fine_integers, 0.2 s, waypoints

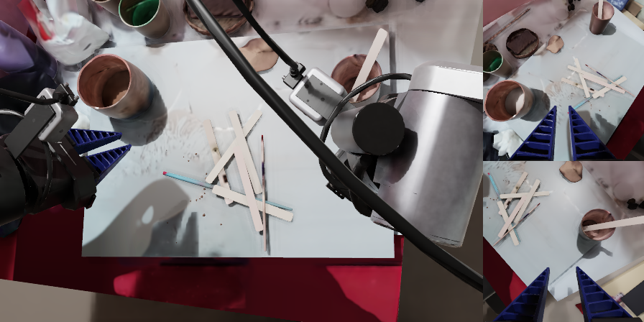R 284 -158 131, 24 31 -92, 79 -61 0, 39. L 288 137 151, 45 -49 -75, -74 -67 0, 19. Camera 136 -204 859, 17 25 -95, 4 -97 -25
28420,-15775,13117,-26202,-12819,-5280,3921,28751,13686,15052,24695,-10889,9339,1881

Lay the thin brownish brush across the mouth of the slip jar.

29012,-18410,15066,-25076,-14204,-5376,3996,27614,11945,13815,23840,-12751,8374,1756
